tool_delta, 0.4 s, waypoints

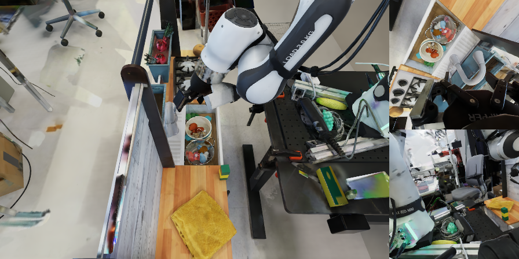R -19 579 463, -35 94 5, -78 -26 -58, 86. Camera 815, 0 84 54, 100 0 0

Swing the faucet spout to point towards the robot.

R450530535494501495501
